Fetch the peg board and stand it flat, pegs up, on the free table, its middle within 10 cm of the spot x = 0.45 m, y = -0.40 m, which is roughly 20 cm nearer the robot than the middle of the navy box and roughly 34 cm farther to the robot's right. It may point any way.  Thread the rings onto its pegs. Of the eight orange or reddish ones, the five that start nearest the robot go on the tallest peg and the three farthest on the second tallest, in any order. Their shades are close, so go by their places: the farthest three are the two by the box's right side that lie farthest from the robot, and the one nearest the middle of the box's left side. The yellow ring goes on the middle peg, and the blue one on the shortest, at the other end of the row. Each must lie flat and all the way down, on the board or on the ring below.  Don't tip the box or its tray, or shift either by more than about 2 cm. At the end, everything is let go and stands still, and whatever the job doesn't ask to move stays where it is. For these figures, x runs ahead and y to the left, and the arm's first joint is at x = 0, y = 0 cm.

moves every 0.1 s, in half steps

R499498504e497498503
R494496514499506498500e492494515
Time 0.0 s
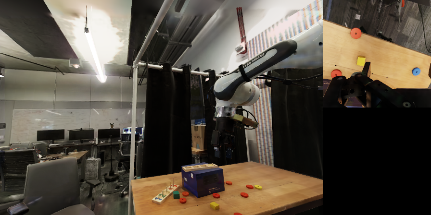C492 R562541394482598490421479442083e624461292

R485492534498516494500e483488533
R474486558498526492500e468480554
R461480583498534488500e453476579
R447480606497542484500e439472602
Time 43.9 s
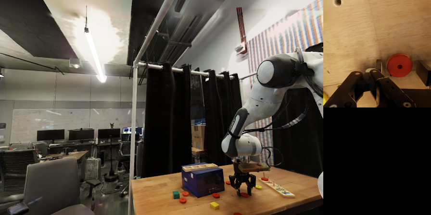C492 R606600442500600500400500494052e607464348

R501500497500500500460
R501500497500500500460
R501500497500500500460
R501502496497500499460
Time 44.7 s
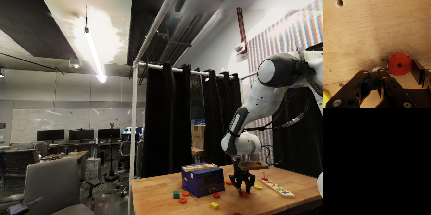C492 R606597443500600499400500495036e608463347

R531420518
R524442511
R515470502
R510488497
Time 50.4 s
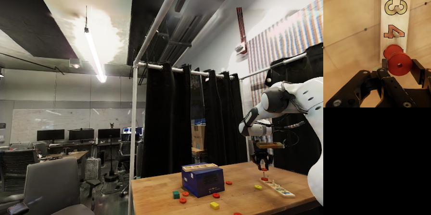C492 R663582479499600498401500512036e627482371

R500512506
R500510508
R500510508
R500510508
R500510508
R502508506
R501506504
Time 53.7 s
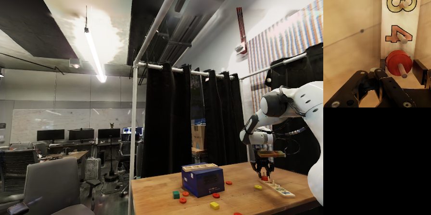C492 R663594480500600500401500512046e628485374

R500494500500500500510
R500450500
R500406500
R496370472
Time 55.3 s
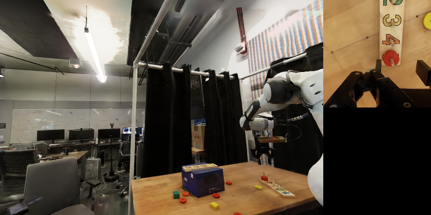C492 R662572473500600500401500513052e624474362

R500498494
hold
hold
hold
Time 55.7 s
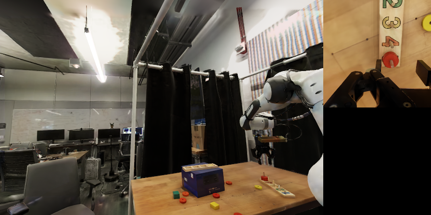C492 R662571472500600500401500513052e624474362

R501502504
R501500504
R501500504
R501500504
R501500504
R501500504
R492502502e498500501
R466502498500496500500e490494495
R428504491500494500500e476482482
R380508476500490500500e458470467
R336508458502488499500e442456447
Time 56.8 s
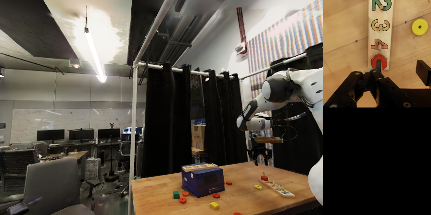C492 R652573471499600498400500508052e621472360

R305510437504486499500e431444425
R286514409504486499500e429438405
R279520380506486498500e433436385
R285526351506486498500e441438370
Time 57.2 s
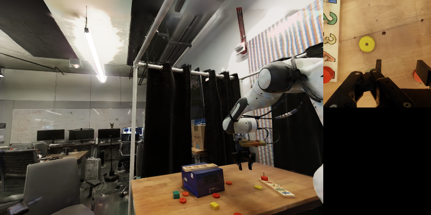C492 R620576461500600497400499497052e612465351

R298532328506486498500e454442357
R318536309506486498500e468450349
R344540299508486500500e486458347
R371542299508488500500e500468351
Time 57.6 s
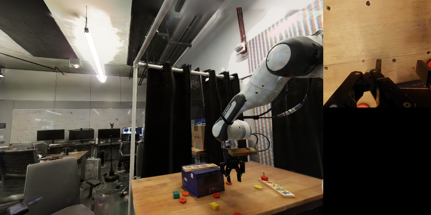C492 R590583435500600496401500485052e606459334

R397542308508488500500e513476358
R421538324509490501500e521486372
R441532351509492501500e527492389
R460524383509496501500e527496410
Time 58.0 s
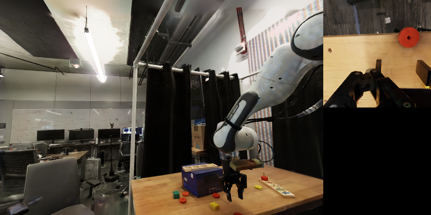C492 R577590409501600496403500477052e607457319

R475514420509498501500e523498432
R487504458509502501500e517500455
R493498483509504501500
R495496497509506501500
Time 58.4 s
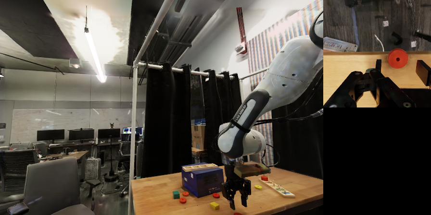C492 R576591401501600497403500475052e609456313

R492498502507506502500
R492498502506506500500
R492498502506504500500
R494498502
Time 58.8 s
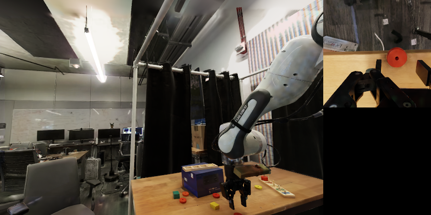C492 R575591402500600499403500477052e609457312

hold
hold
hold
hold
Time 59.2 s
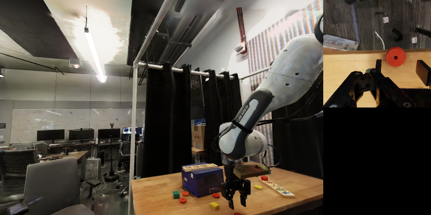C492 R575591402500600500403501477052e609457311

hold
hold
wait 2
R500516500
R498530501
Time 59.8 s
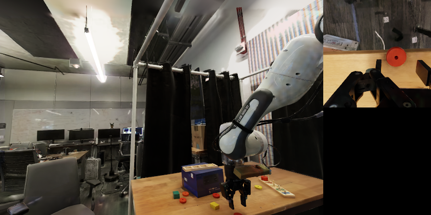C492 R575591402500600501403501477052e609457312

R498538501
R498542501
R499538503
R499534503
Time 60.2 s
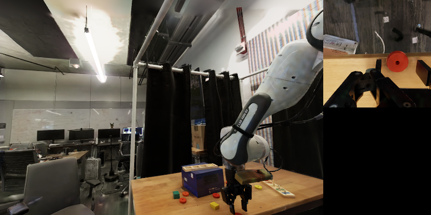C492 R575595401500600501403500477052e608456315

R499530504
R499526504
R499526504
R499524504
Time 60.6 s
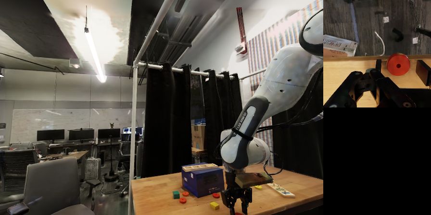C492 R575598401500600501403500477052e607457318

R499520504
R499516504
R499512504
R499508504
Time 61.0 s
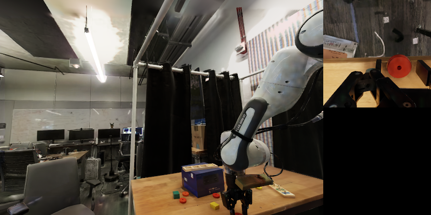C492 R575600401500600501403500477052e606457319

R499508504
R499508504
R499506504
R499504504
R499502504
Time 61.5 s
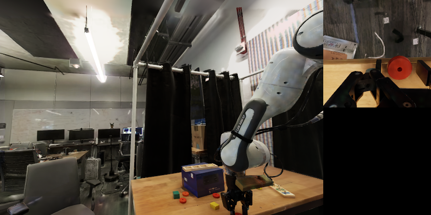C492 R575601401500600500403501477052e606457320

R499500504
R499498504
hold
hold
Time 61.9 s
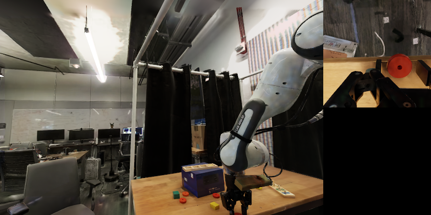C492 R575600402500600500403501477052e606457321

hold
hold
hold
R501500497498500501460
R501500497498500501460
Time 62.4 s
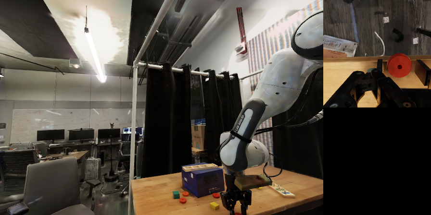C492 R575600402500600501403500477045e606457321

R501500497498500501460
R502496493498500501460
R501482491498500501465
R501466491498500501465
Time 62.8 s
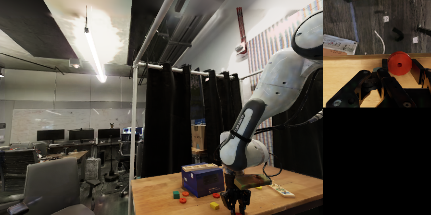C492 R575600402500600501403500477036e606457320

R519424507498500501465
R539386524
R539396524
R532422515
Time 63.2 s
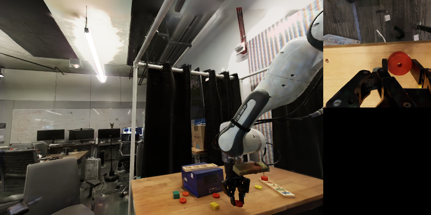C492 R578588407500600501402500479036e609456314

R518460499
R509484489497494499490
R507494487496494499490
R505496488496494499490
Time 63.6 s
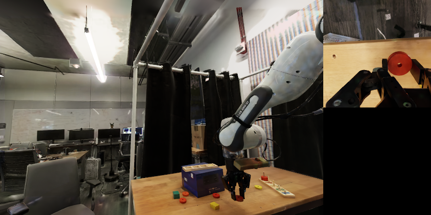C492 R579585407500600501402500480036e611457311

R505494490498494501490
R504494492498494501490
R504494492
R503494495
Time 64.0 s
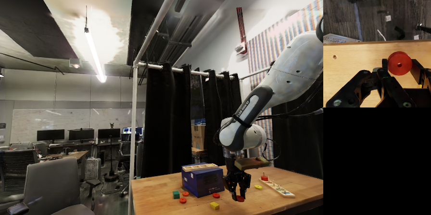C492 R580585406501600500403501478036e611457310

R501494496
R499496496
hold
R497502497
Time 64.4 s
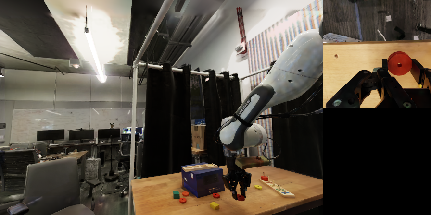C492 R580584406500600500403501477036e611457309

R497504497
R497504497
R497504499
hold
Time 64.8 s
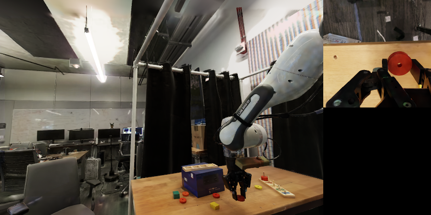C492 R580584406500600500403500477036e611457309

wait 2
R502498508e497500505
R509494529500502500490e493498517
R520484557500506500490e486498538
R533476594499510498490e480498563
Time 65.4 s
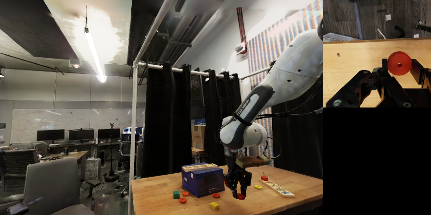C492 R582583409500600501402500479036e610457311

R548472630499512498490e474500592
R567472657497514497490e471504622
R588476678495516497490e474512648
R609482692493518498490e484522666
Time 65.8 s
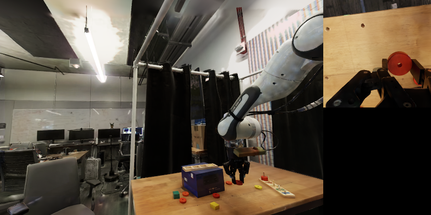C492 R593576429500600503401501486036e608457321

R630492698493520498490e497534679
R651500698493520498490e511548685
R670510690491520499490e527560682
R682518676491520499490e543572675
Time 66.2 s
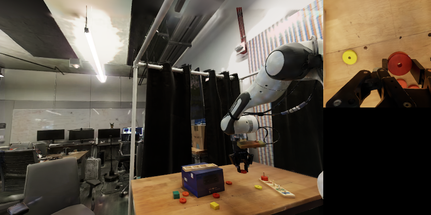C492 R617573454501600503400501497036e610461342

R687524660492520500490e557582665
R685530640494518502490e566588647
R677534619494516502490e569590627
R662536597496514501490e569588608
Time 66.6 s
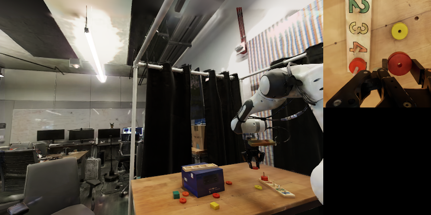C492 R646576471501600501400501507036e618471359

R639534577496512501490e561582590
R607528561496510501490e551570570
R570522545496506501490e535556552
R533514534e520540538
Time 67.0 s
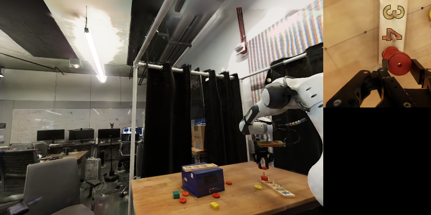C492 R663579478500600501401500512036e626478367

R510510524
R500508519
R498508513
R501508510
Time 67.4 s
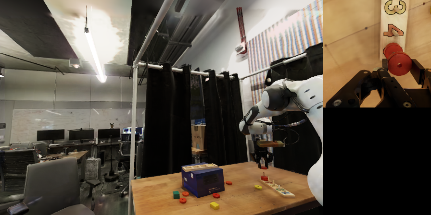C492 R663579479499600501401499512036e627480369

R502508508
R504508505
R503504503
hold
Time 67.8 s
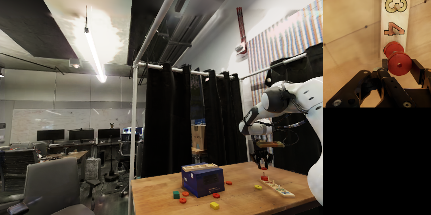C492 R663580480499600500401499512036e627482370

hold
hold
R501498497
R503500495
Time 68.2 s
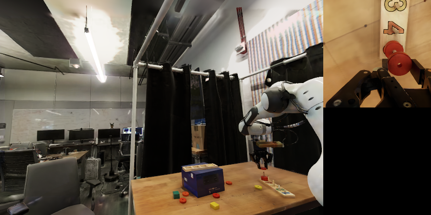C492 R663580481499600500401499512036e627482371

R503500495
R503500495
R501500496
hold
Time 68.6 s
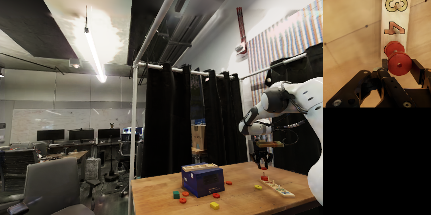C492 R664580481500600500401500512036e627482371

hold
hold
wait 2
R499506496
R497510497
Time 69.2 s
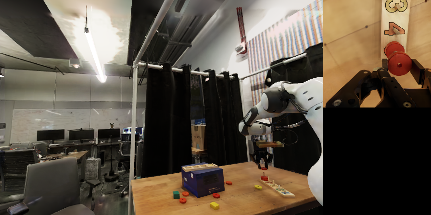C492 R663580480500600499401500512036e627482371

R497512499
R498514501
R501516504
R502514506
